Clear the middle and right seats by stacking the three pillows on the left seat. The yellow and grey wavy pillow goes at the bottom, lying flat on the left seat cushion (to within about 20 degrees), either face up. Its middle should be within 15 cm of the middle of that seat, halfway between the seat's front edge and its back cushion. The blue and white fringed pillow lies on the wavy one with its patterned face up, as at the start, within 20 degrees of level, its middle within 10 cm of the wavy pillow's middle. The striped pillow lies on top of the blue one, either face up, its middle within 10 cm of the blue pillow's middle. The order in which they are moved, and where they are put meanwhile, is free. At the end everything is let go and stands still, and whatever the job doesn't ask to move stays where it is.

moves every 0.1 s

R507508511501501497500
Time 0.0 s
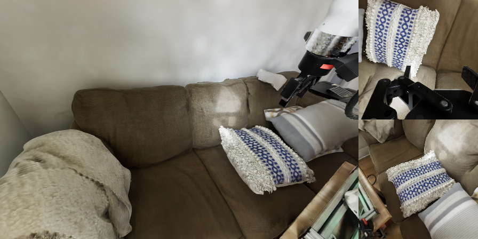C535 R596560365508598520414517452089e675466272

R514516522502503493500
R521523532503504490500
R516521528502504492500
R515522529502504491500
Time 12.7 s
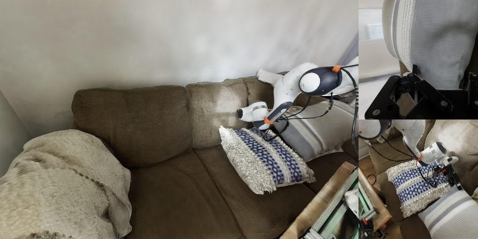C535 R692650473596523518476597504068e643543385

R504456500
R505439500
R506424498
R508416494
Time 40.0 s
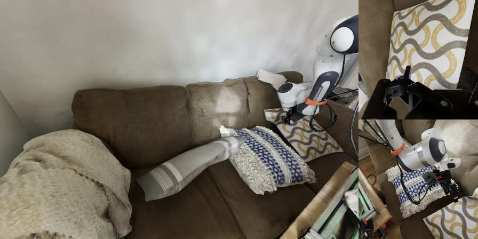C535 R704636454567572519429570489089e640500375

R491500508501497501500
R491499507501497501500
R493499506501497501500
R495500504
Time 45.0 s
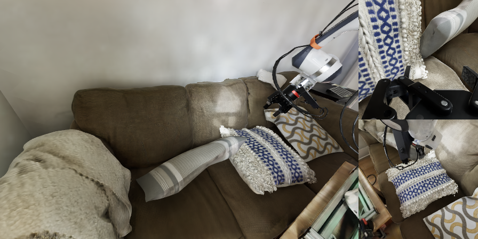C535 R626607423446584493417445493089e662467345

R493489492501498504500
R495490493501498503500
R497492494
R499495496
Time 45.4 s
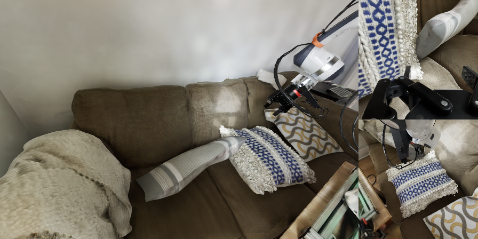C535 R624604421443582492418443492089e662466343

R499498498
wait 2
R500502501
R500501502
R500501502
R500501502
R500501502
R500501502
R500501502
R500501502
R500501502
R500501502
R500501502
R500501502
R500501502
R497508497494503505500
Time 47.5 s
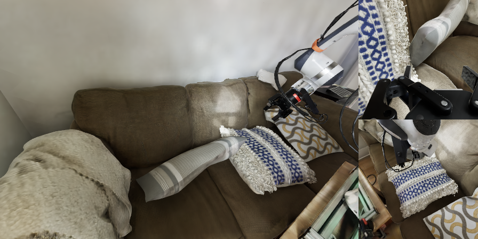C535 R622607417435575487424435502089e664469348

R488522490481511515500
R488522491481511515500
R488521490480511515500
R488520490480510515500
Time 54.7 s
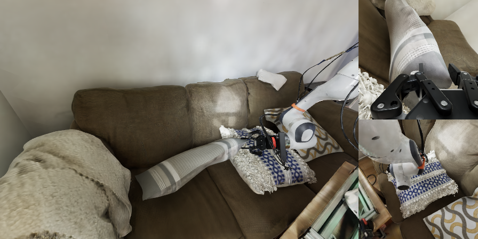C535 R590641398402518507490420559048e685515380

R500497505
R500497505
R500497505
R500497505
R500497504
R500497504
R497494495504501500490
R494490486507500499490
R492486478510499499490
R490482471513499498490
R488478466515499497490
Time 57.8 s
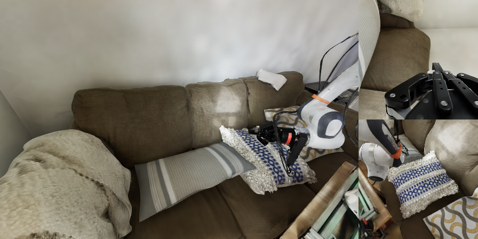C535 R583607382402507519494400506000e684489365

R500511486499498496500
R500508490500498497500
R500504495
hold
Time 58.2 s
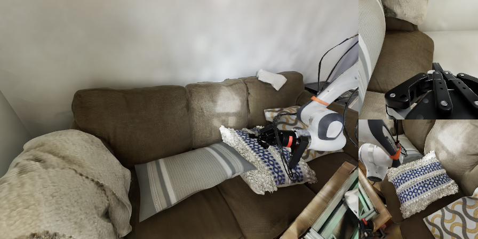C535 R583610379402510517491401507000e684490366

hold
hold
hold
R511508497498499494540
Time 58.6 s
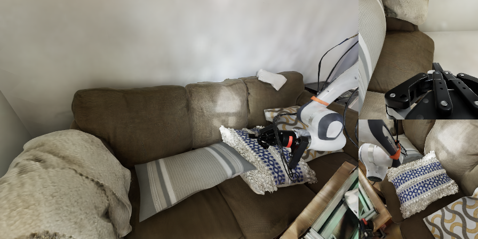C535 R583611378402511516490401507002e684489366

R522518492497498489540
R528521489496497487540
R533522486494496485540
R536523485493496484540
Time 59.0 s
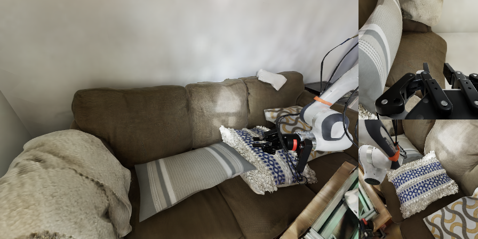C535 R589618376404522515479403509033e684488365

R534520485493496484540
R534520485493496484540
R534521483492495483531
R532520484492496484522
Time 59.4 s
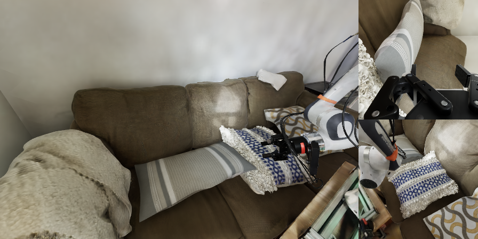C535 R601627372409541509461409513076e681485363

R532522484492496484512
R531524484492496484500
R529525484492496485500
R519516488494498490500
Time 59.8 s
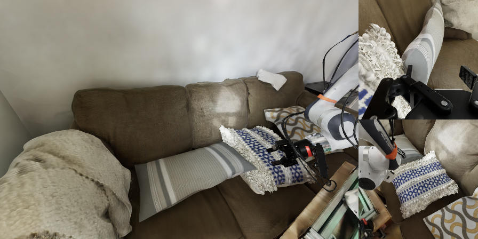C535 R610636367417555503446417516083e679484363

R506515493495499494500
R498516496496500497500
R493519498497500498500
R491521500497501499500
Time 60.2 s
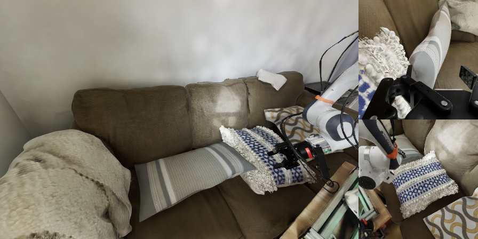C535 R611639366419559501442420517083e677485365

R491521500
R493520501
R494519501
R495517501
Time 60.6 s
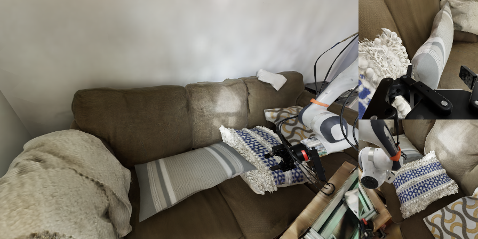C535 R609643365419559500442420517083e677489368

R495517501
R494516501
R495513501
R496510501
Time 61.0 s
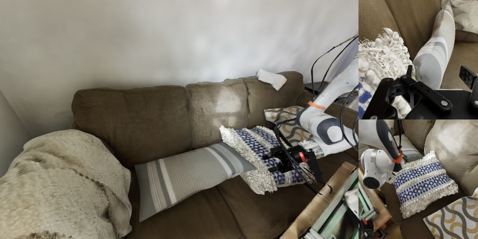C535 R608645365419558500443420518083e677492371

R498508501
R499506501
R499505500
R499503500
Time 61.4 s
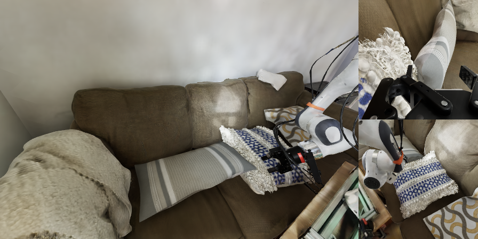C535 R608647366419559501442420518083e678494372

hold
hold
hold
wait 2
R489505507501501500500
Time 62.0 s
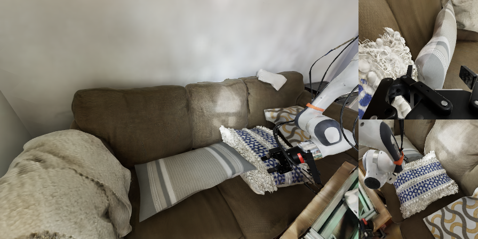C535 R607647366419559501442420519083e677495373

R477510515502501500500
R472512516
R468515511
R469518506
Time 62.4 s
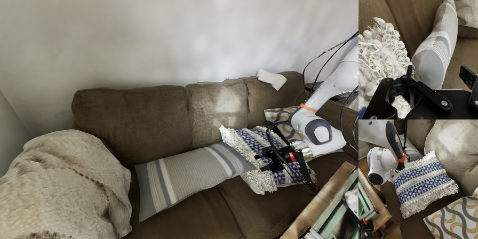C535 R601650370419559503442420518083e673498375

R472519503
R475519501
R479516501
R486511501
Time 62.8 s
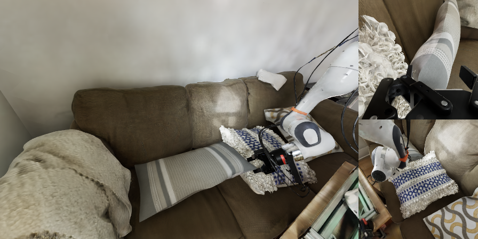C535 R594655370419559502442420518083e670504379

R488509502
R490507503
R490506503
R489505502
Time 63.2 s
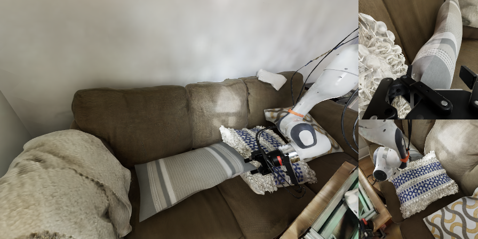C535 R591658370419559503442420518083e668507381

R489505501
R488505501
R490504501
R493503501
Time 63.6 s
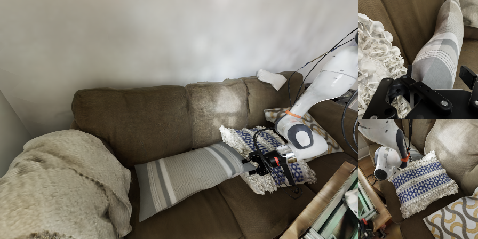C535 R589659370419559503442420518083e667509382

R495501501
R497500501
R497499501
R497499501
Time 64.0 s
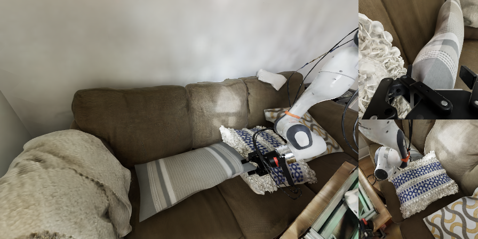C535 R589660370419559502442420518083e667510382

R498499501
R498499501
hold
hold
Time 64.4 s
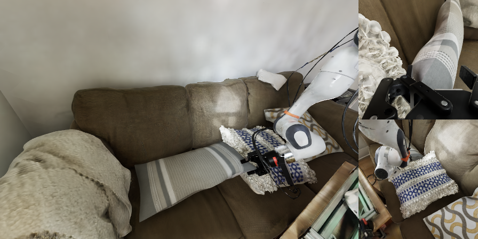C535 R588660371419559502442420517083e666510382

hold
hold
R501499500501501501460
R501499500501501501460
R501499500501501501460
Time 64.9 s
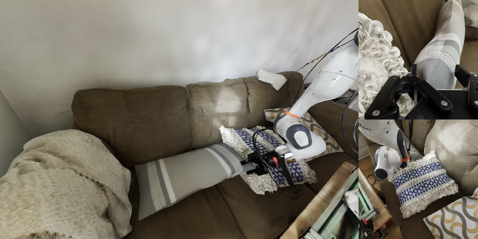C535 R589660371419559503442420518066e667510382

R498498500500501501460
R498498499500500501460
R498499498500500501460
R498499498500500501460
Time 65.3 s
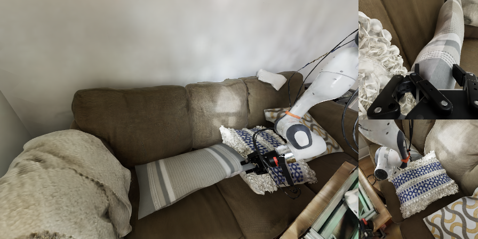C535 R588660371419559503443420518061e668510382

R498499498
R498499498
R498499498
R498499498
R498499498
R498500498
R498500498
R498500497
R498500497
R498500497
R498500497
R498500497
R496498497500500502490
R493496496501500504490
R491495496501501506490
R490495495502501507490
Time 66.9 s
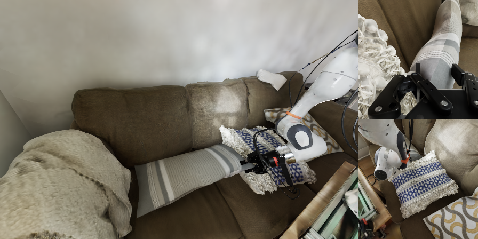C535 R588659371418556505445418518058e669511382

R489495493502500508460
R490495494502500507460
R489493494502500509460
R488490496503500510460
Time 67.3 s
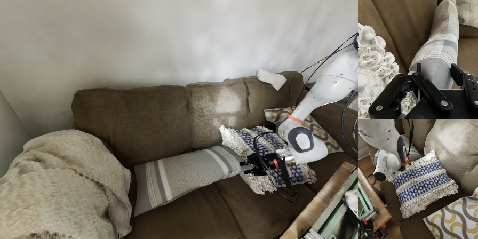C535 R586659370416554506448416518056e670513383

R489490497503500510490
R488488497503500511490
R485486497503500512490
R486486497502500511460
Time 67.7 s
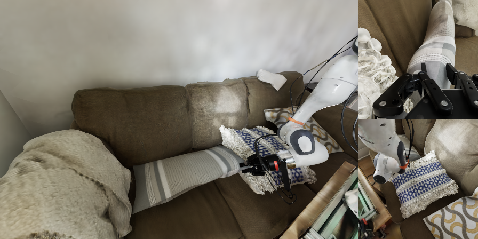C535 R584658369412547509455412517037e672516383

R489489496501499508460
R492492496501499506466
R494494497501498504467
R494494497501498504468
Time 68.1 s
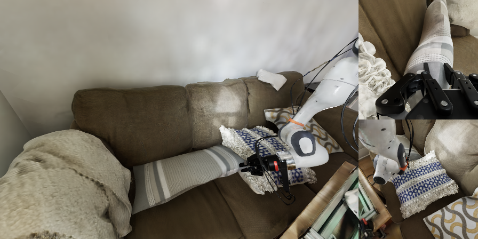C535 R583657369411544510458411517032e674517383

R495495497500498503469
R495495497500498503490
R495496496500498503490
R495496496500498503490
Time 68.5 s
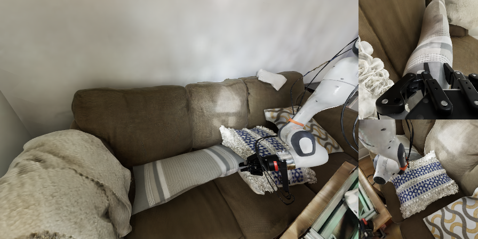C535 R583656370410543510459410516031e674517383

R497497496
R497498496
R497498496
R498498496
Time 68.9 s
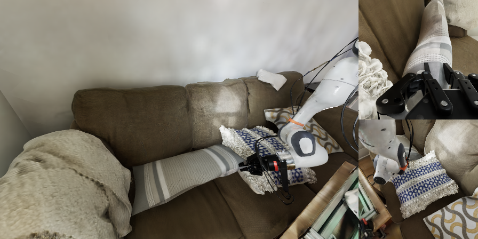C535 R583656369410542510459410516030e674517383

R498499496
R499499496
R499499497
R497496496
R496494496500499500490
R495491496501499500490
R494489496
R493486495502500500490
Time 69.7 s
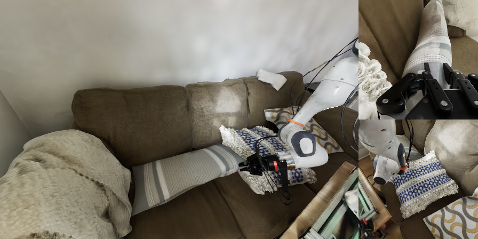C535 R582655369410541510460410516029e674517383

R492484495
R491482495503500499490
R491481495504500499490
R490480495504500499490
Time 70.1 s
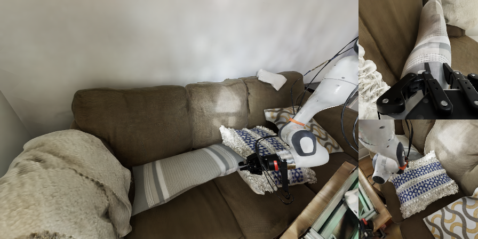C535 R582654369410541511460409515029e673516383

R490480493504499500490
R490480492504499500490
R489479492504499500490
R487478491504499500490
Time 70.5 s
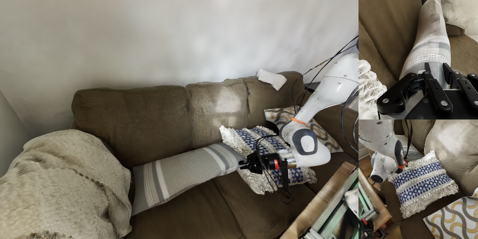C535 R581651369410542512460409514028e673513382

R487478492504498500490
R486477492505498501490
R485477492506497501490
R484477492506496502490
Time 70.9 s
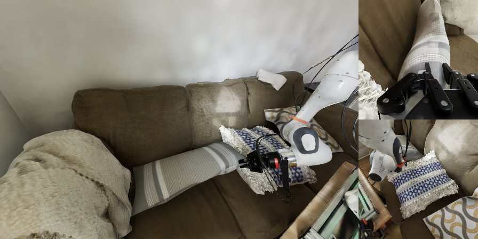C535 R580649369410542513460409513027e673511382

R484476492507496502490
R483476491507495502490
R483476490507495502490
R483477491508494502490
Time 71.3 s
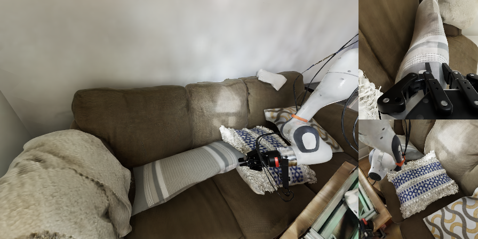C535 R580647370410541514460409510026e672509381

R482476492509493502490
R481475493510493502490
R481475494510492502490
R480473494510492502490
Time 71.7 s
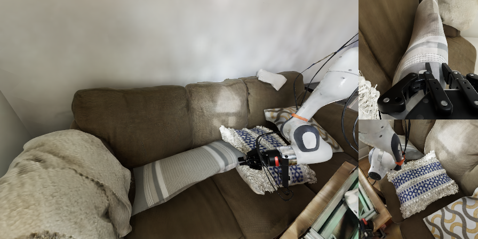C535 R579646370410540514460409507025e672508380

R479472495511491503490
R479471496512490503490
R478470497511490503490
R479471496510491503490
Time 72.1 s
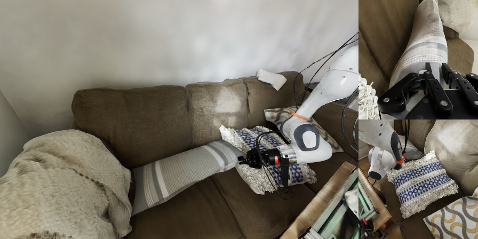C535 R579644371409540513460408503025e672507380

R479473496509491503490
R479473496508492503490
R480474496508492503490
R480474495508492503490
R480474495508492503490
R480474495507492503490
R480474495507493503490
R483479496505494504490
R486483496502496505490
R489487497500497506490
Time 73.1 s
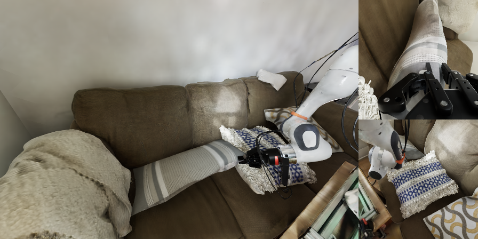C535 R578644371409540513460408501024e672507380

R492491497498499506490
R495496498495501507490
R498500499493502507490
R500503499492503508490
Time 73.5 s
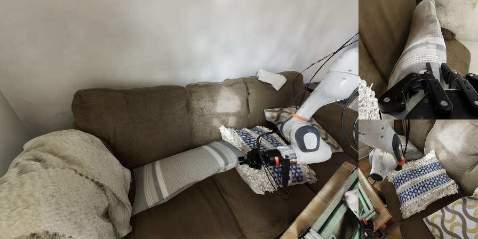C535 R579644370408537512463407503024e672509381

R502504500491503507490
R502504501492503507490
R502503499493501507490
R502501497494499508490
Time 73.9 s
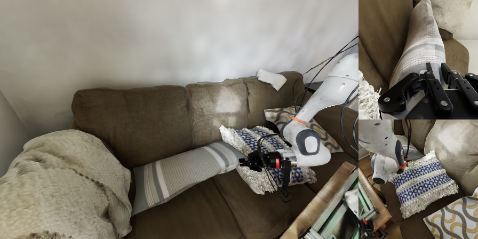C535 R580647369406533510468406508023e675513382

R501499497495499507490
R502498496496498508490
R502496496496497509490
R501495497497498508490
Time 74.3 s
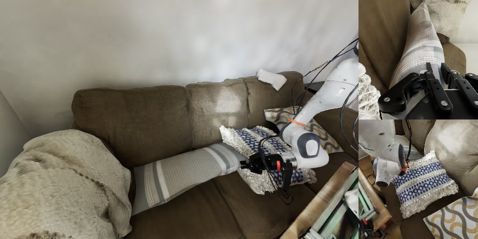C535 R581649367404528505472404509023e676517383

R500493500497499506490
R499492502498501505490
R499491503498501504490
R498490503498501504490
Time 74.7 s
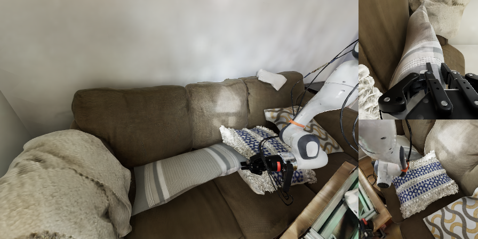C535 R582649367404527504474404509022e676519383

R498490503498501504490
R499491503498501503490
R499493502
R499494502
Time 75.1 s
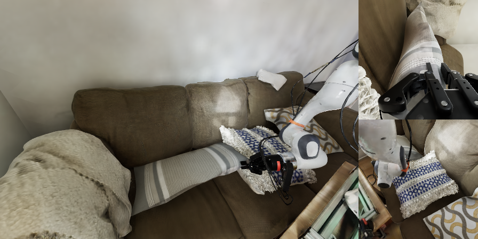C535 R581648367403525504476404511022e677519383

R500494502
R500495502
R500495501
R500495501
